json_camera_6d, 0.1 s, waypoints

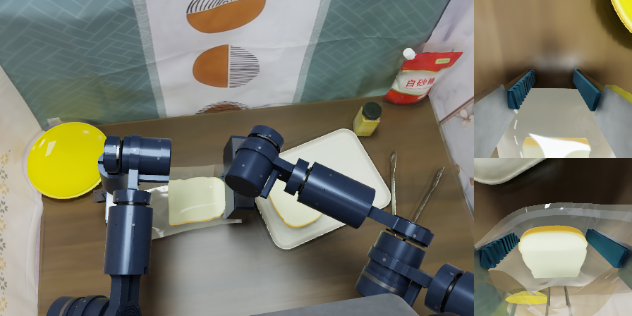R -29 89 993, -25 39 89, 5 92 -39, 88. L -270 115 984, -20 40 89, -9 -92 39, 52. Camera 971, 0 -39 -92
{"right": {"position": [-0.029, 0.089, 0.993], "rotation": [0.966, 0.060, 0.252, 0.045, 0.919, -0.391], "gripper": 0.088}, "left": {"position": [-0.270, 0.115, 0.984], "rotation": [-0.976, 0.006, -0.216, -0.092, -0.916, 0.391], "gripper": 0.052}}

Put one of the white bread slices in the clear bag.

{"right": {"position": [-0.029, 0.089, 0.993], "rotation": [0.966, 0.055, 0.254, 0.050, 0.919, -0.390], "gripper": 0.092}, "left": {"position": [-0.270, 0.115, 0.984], "rotation": [-0.974, 0.015, -0.224, -0.103, -0.916, 0.387], "gripper": 0.051}}
